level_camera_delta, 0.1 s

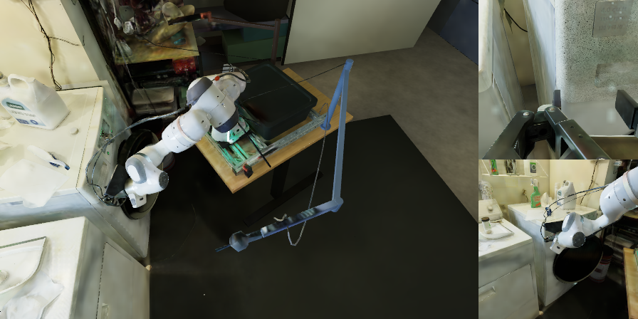R -615 1058 596, -90 42 6, 7 2 100, 60. Camera 965, 0 80 60, 100 0 0

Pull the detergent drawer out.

R480506496502502501501
